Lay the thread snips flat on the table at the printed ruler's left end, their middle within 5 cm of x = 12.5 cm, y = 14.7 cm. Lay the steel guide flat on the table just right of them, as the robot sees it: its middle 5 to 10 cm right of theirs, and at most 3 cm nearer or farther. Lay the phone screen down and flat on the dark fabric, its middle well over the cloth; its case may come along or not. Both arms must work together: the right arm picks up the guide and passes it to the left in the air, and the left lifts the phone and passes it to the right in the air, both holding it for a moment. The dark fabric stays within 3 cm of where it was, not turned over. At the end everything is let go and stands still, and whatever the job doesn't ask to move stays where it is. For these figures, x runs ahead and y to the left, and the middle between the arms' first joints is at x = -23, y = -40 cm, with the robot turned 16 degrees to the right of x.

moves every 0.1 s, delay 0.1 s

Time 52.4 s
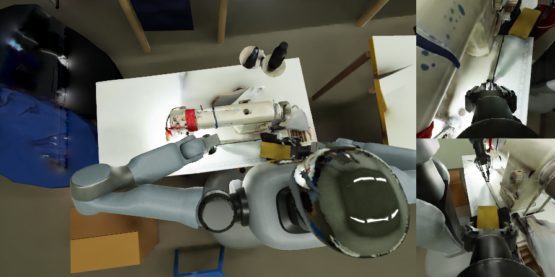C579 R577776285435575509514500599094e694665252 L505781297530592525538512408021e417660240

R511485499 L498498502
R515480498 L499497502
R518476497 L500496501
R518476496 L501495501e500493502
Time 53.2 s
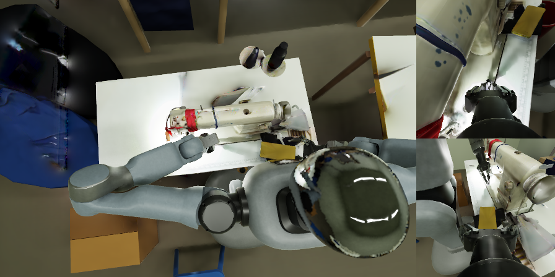C579 R587762284434575509514500599094e689637258 L502779299528592527539515409021e416658239

R508490499 L508494489
R508490500 L509492487e500495494
R509490500 L509490484e499495489
R506493499 L509489486
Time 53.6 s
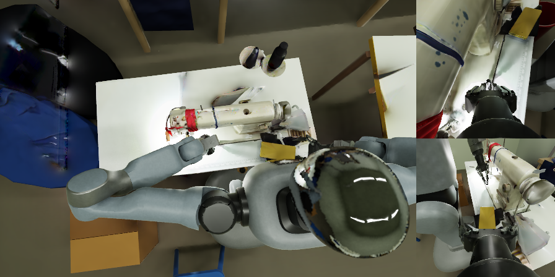C579 R590757283434575510514500599094e686628259 L502777296528592527539515409021e416658236

R502498499e496492504 L509492487
L509495491
L509497492
L508498493
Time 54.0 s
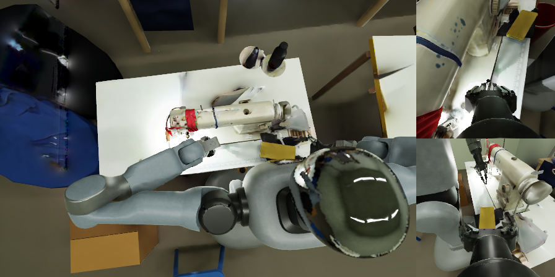C579 R591757283435575509514500599094e685625260 L503776294528592527539514409021e416658232

L508498494
L507498494
L507498494
L505499496
L503499497
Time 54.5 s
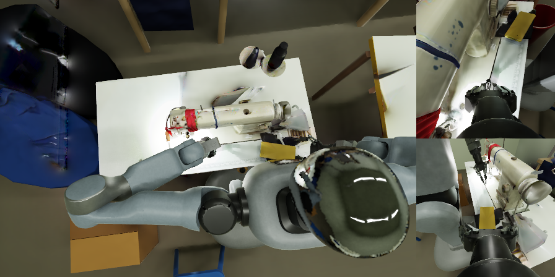C579 R591757283435575510514500599094e685625260 L504775293529592526539514409021e416658233

L502500498
Le500497503
hold
hold
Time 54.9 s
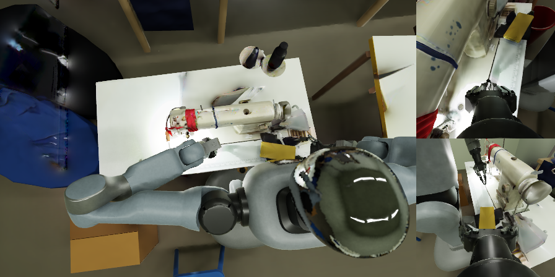C579 R591757283435575510514500599094e685625260 L505775293530592525539513409021e416658233

hold
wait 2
L496500499
L492499498500498500490
L482498496500496500490
